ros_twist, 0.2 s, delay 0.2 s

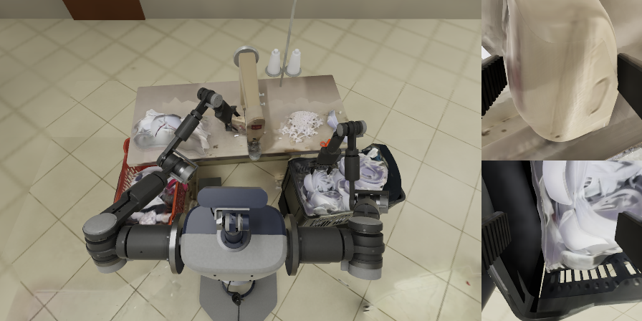R 438 -409 -11, -8 3 -100, 0 -100 -3, 74. L 701 11 48, 21 -42 -88, 94 -18 30, 74. Camera -177 -26 1200, 49 1 -87, 1 -100 -1

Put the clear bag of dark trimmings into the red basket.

right_twist: {linear: {x: 0.000, y: 0.000, z: 0.000}, angular: {x: 0.00, y: 0.00, z: 0.00}}
right_gripper: {position: 0.074}
left_twist: {linear: {x: -0.004, y: -0.009, z: 0.001}, angular: {x: 0.00, y: 0.00, z: 0.00}}
left_gripper: {position: 0.075}
